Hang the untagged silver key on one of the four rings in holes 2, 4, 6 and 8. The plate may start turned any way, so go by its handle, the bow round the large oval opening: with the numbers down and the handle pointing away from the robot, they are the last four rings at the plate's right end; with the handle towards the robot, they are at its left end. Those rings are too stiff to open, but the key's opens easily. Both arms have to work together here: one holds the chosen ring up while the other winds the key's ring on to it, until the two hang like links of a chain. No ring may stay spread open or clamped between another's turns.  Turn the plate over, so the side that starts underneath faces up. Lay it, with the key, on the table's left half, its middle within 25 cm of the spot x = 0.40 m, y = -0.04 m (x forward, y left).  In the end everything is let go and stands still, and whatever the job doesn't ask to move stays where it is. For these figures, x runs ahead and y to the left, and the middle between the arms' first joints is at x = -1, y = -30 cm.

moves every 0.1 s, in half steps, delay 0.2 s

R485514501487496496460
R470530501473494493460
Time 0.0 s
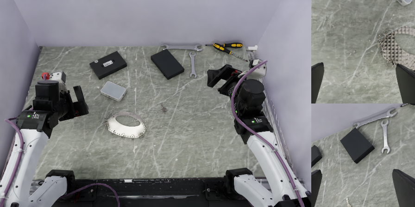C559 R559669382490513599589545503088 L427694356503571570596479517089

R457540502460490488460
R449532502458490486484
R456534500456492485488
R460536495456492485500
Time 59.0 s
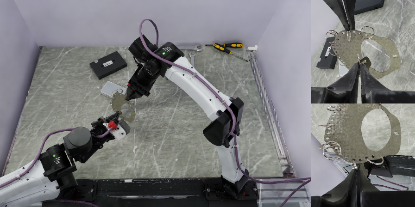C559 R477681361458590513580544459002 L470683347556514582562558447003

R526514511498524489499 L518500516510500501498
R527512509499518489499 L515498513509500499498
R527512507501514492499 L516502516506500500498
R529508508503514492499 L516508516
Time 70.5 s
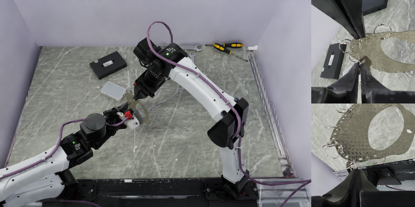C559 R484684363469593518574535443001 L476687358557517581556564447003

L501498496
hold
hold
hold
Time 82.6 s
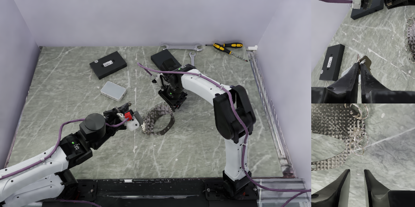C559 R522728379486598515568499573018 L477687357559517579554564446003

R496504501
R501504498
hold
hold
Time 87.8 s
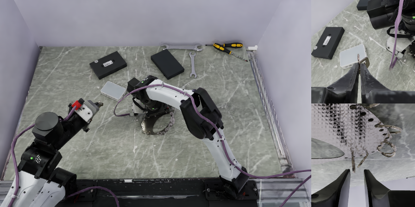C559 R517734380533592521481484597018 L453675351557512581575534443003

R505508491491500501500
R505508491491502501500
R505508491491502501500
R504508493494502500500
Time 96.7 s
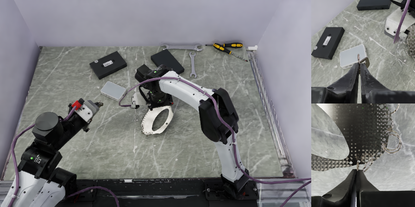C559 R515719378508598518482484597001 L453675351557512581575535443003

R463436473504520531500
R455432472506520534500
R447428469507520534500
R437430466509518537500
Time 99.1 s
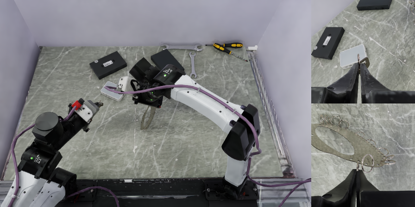C559 R496694363471591530517474595001 L453675351557512581575535443003

R497496503
R503498503
R503498503
R504500501
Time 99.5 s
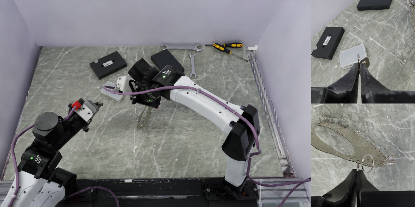C559 R494693363468590531518473595001 L453675351557512581575535443003

R504502501
R504502501
R504502501
R504502501
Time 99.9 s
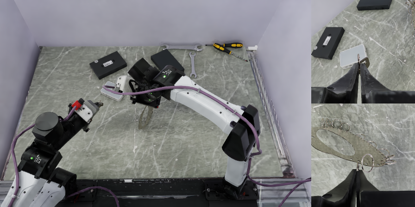C559 R494693363468589532518473595001 L453675351557512581575535443003

R504502501
R504502501
hold
hold
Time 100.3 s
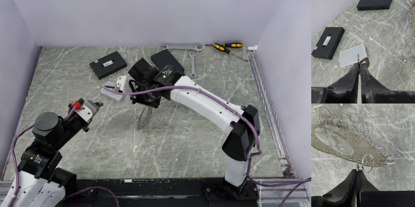C559 R494693363468589532518473595001 L453675351557512581575535443003

hold
hold
hold
hold
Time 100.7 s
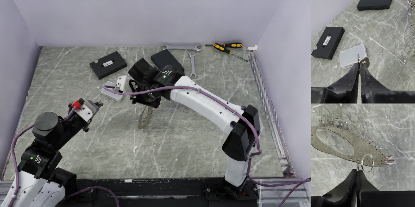C559 R494693363468589532518473595001 L453675351557512581575535443003

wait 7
R499500497497500501500
hold
R495498496495504503500
R489498494494508504500
R483494494493514508500
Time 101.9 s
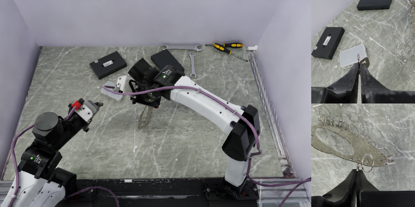C559 R494693363469590532518473595001 L453675351557512581575535443003

R478492497492518510500
R472488497489524513500
R465486497489526515500
R461492497486530516500
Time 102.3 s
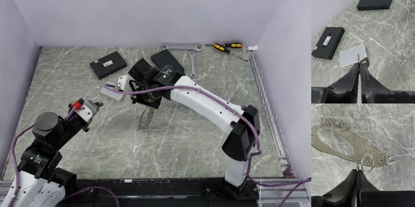C559 R495692362469590531523475594001 L453675351557512582575535443003

R462498494482532515500
R462500494480536516500
R461496491480538516500
R461494491478540520500
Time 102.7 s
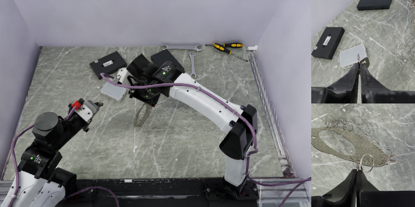C559 R492689363468589532537480591001 L453675351557512582575535443003

R461494491478540520500
R463494492476542521500
R463494496475544523500
R465494497475546523500
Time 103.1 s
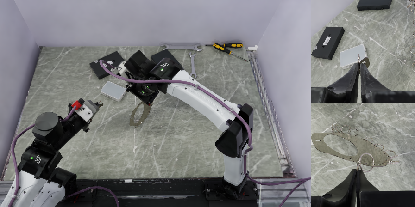C559 R489687363467588532553489584001 L453675351557512582575535443003

R468496500475548525500
R470494502473550525500 L503500499
R472494508473552525500 L505500497499498502498
R475494513472554526500 L511502493499496504498
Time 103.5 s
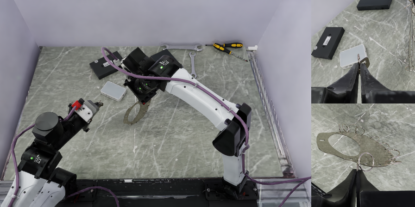C559 R486685361464588532569502572001 L453675351557512582575535443003

R477498511474554527500 L516502489499494508498
R480498510474554527500 L520504486499490510498
R480498510474552527500 L518504485497486514498
R479496512476552528500 L515506488497480516498
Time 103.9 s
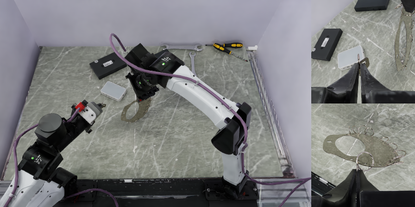C559 R485684362463588531583516553001 L456675349558513581573536442003

R479496512476552528500 L511504491496476518498
R482494511478552528500 L510498495498472518498
R482490511479550531500 L508492496499472515498
R484488509481550532500 L508492501500472513498
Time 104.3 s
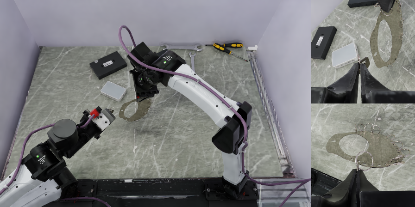C559 R485684363463588531591526533001 L462678346557518580570540441003

R484480511483548532500 L508492503501472511498
R484476511485546531500 L510492508501474509498
R484478511485544531500 L515490507500476506498
R485482512486542529500 L515486511501480503498
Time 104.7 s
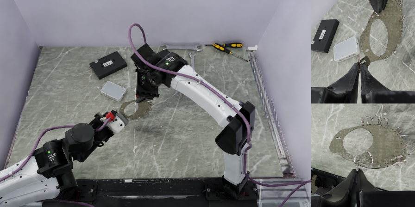C559 R485686363463588531593536507001 L468680344548524584570547446003

R486486510487540527500 L519482513503482499498
R486484510489538526500 L521482518503486497498
R486484510489534526500 L523482518504488495498
R486482510490532524500 L525476521505490491498
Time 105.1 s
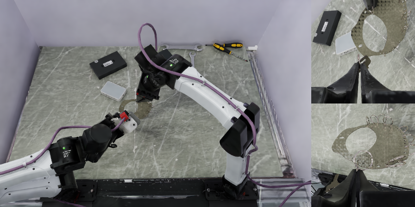C559 R485686363462587532589544487001 L471684345540530587568553450003

R487482513492528523500 L526474523506492489498
R487482513493524521500 L525474525506494489498
R488486511494522519500 L522474529506494489498
R487484513497518516500 L520474530506494489498
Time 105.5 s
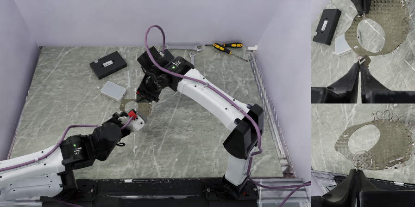C559 R485686363461586533584548474001 L474687348537532587568555451003

R488486511497514514500 L518472529506496489498
R488484511500510513500 L516470522506498489498
R489486509500506513500 L516470520505500491498
R489486509501504511500 L517472518505502491498
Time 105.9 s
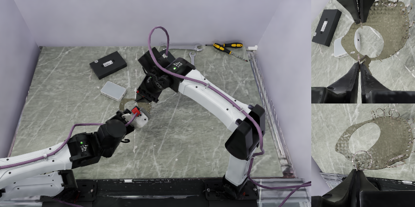C559 R485685363461586534580550467001 L476688351535531589570554454003

R489486509501504511500 L516474516504502493498
R491486508501504509500 L516474516504502493498
R494490506500502506500 L516474516504502493498
R495492503 L514476515504502495498
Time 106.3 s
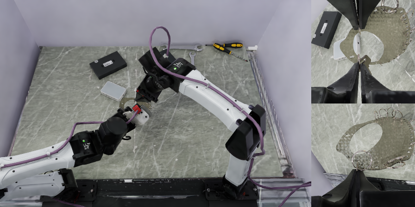C559 R484685364459585534578552465001 L477688353535530589571553454003

R497496501 L512476515504502495498
L511472510504502495498
L510472508504502495498
L510472508504500495498
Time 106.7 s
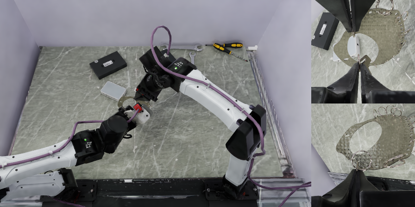C559 R484684364458584535577553464001 L478688354535530589571553454003

L508472507504500495498
L506476506504500495498
L503486503
L501496503
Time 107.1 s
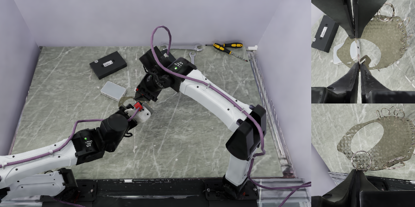C559 R484684364458584534577553464001 L479686355536529589572553454003

hold
hold
R501504498
R501506498
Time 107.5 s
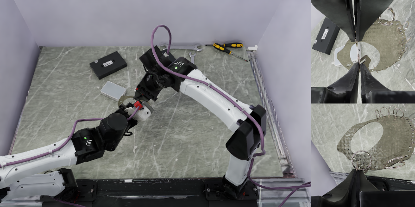C559 R483683364457583535576554465001 L479685355536528589572552454003

R503506499
R503506499
R503506499
R503506499
R503506499
R503506499
R501504498
R501506498
R500504500
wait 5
R498504499
R497504497501498498500
R497504495503496499500
R496504494
R494504492503494499500
R494504492503494499500
R496504492503494499500
R496504494
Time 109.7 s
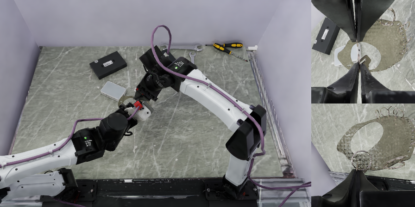C559 R484683364457584535577554465001 L479685355536528589572552455003

R496504494
R496504494
R496504494
R496504494
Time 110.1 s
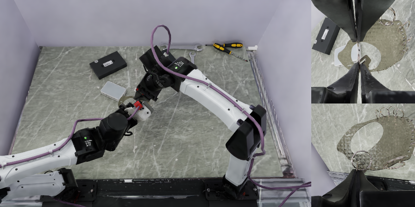C559 R484683364457584535577554466001 L479685355536528589572552455003

R496504494
R496502494
R497500497
hold
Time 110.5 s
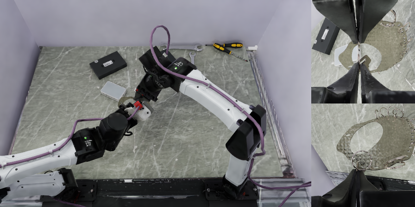C559 R483684364457584534578553467001 L479685355536528589572552455003

R499496502
hold
hold
hold
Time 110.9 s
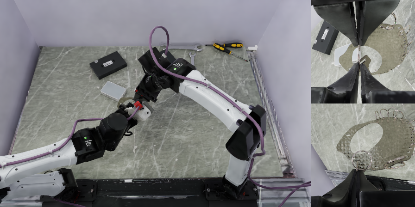C559 R483684363457584534578553467001 L479685355536528589572552455003

hold
hold
hold
hold
hold
hold
R500498500
R499498497
R499498497497502501500
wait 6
R499498497
hold
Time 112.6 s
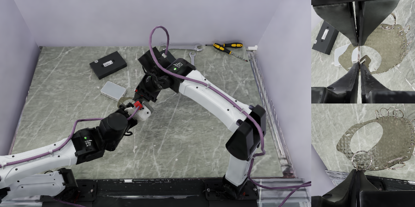C559 R483684363457584534578554467001 L479685355536528589572552455003

hold
hold
hold
hold
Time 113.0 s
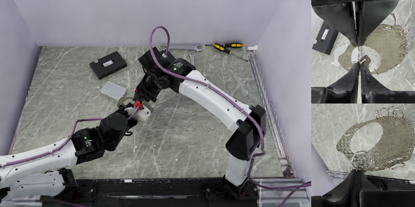C559 R483684363457584534577554466001 L479685355536528589572552455003

hold
hold
hold
R497496501
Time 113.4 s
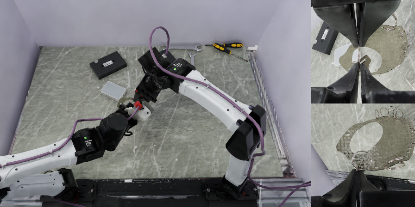C559 R483684363457584534578553466001 L479685355536528589572552455003

R497496501
R497496501499502502500
R497496501
R497498501
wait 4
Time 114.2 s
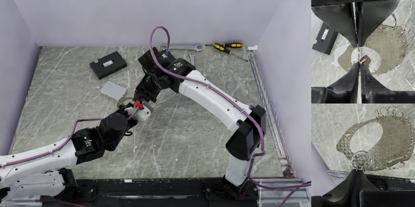C559 R483684363457584534577553465001 L479685355536528589572552455003

R497500501
R496500499
hold
R497504497
R498504499
hold
R500504500
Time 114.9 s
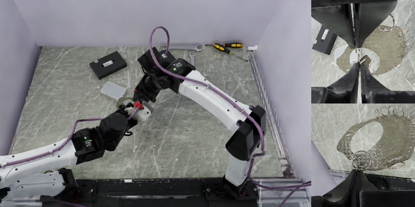C559 R482683363457583534577554466001 L479685355536528589572552455003

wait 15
R500502500501498498500
R502502501503496499500
R503502499503494499500
R503502499503494499500
hold
hold
hold
hold
R503502503
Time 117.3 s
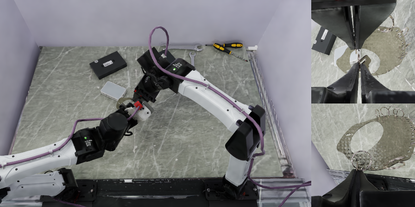C559 R482683363457584534577554466001 L479685355536528589572552454003

R505502504501500498500
R505502504
R505502504
R505502504
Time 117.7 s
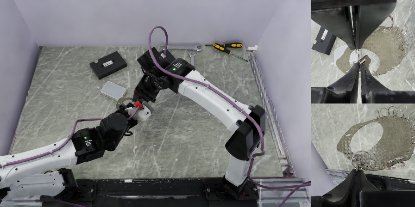C559 R482683363456583534578554468001 L479685355536528589572552454003

R505502504
R504502501
hold
R502502501
R504502501
R504502501498502499500
R504502501
R504502501
R504502501
R504502501
R504502501
R504502501
R504502501
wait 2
R495498503
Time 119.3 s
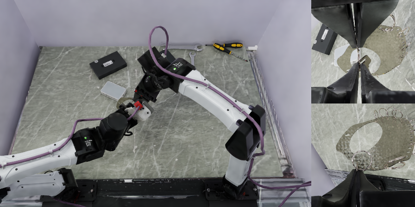C559 R483684363457584533578553468001 L479685355536528589572552454003

R495496503
R495496503
R495496503
R495496503
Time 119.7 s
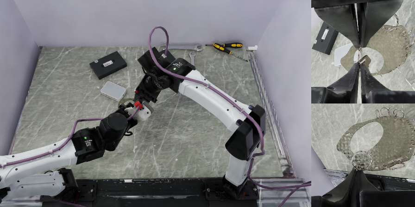C559 R483684362458584533579552467001 L479685355536528589572552455003

R495496503
R495496503
R495496503
R495496503
R495496503
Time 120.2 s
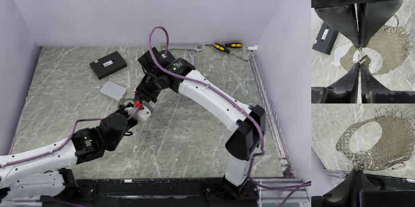C559 R483684362458584533579552467001 L479685355536528589572552455003

R497496503
R497496501
hold
hold
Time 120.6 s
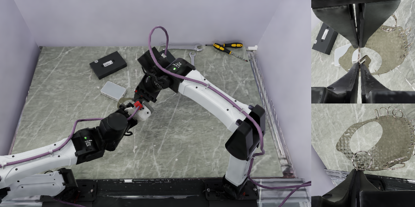C559 R483684363457584533578553467001 L479685355536528589572552455003

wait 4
R498498499
R499500497499502502500
hold
hold
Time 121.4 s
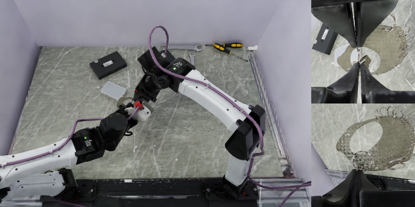C559 R482684363457584534578553467001 L479685355536528589572552455003

hold
R501502496
R501504496
R503504497
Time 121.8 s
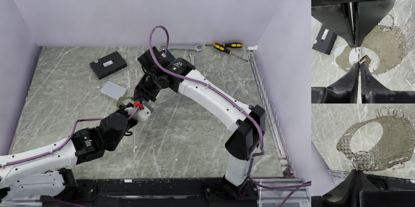C559 R482683363456583534577554467001 L479685355536528589572552455003

R503504497
R503504497
R503502497
R503500497
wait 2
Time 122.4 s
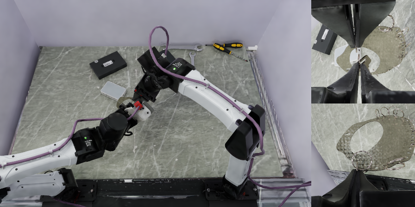C559 R482684363457583534577554466001 L479685355536528589572552455003

R501496498
R501496498
R501496498
R501496498
R501496498
R501496498
R501496498
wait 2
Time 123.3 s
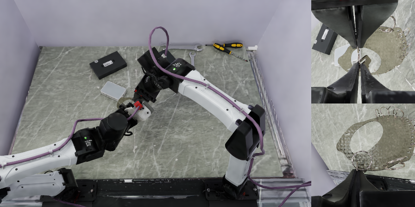C559 R482684363457584534577554466001 L479685355536528589572552455003

hold
hold
hold
hold
R501502498501498498500
hold
R499502497501496498500
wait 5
R501502498503496499500
hold
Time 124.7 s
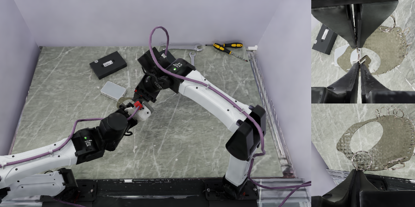C559 R482684363457583534577554467001 L479685355536528589572552455003

hold
hold
hold
hold
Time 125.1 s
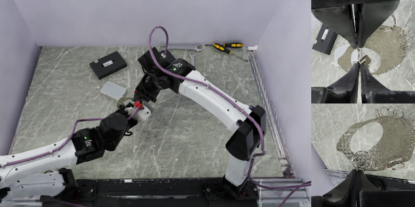C559 R482684363457583534578554468001 L479685355536528589572552455003

hold
hold
hold
R499494502
R501494504
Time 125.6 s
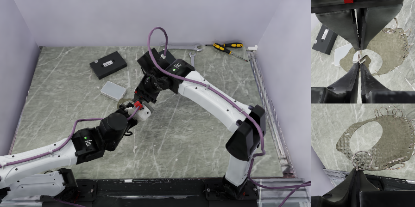C559 R482685362457584533579553469001 L479685355536528589572552455003

R501494504
R501494504
R501496504
R501496504
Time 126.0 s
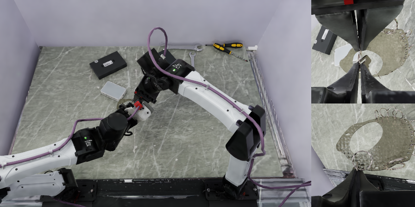C559 R482684362457584533579553469001 L479685355536528589572552455003

R501496504
R501498504
R499496504
hold
hold
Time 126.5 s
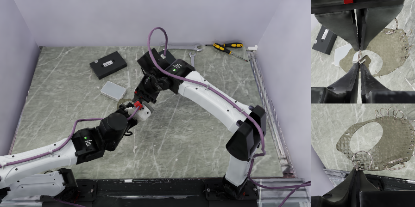C559 R482684362457584534579553469001 L479685356536527589572552455003

hold
hold
hold
hold
R497498501
R497498501
R497498501
R497498501
R497498501
hold
hold
hold
hold
hold
hold
hold
hold
hold
hold
hold
R499498502500502500500
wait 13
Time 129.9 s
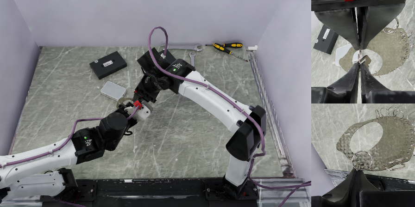C559 R482684362456583534578554469001 L478685356535527590573552456003

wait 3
R500502500498502499500
R501502503496504501500
R503502505
R502504507497504501500
R500504506
R500506506
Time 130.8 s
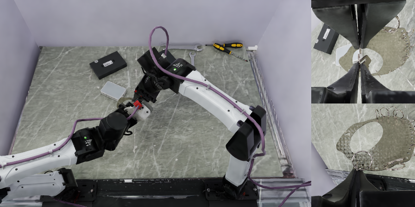C559 R482683362457583534578554467001 L478685356535527590573552456003

R499506504
R502510501
R505512497 L496500501
R505514497 L496500501
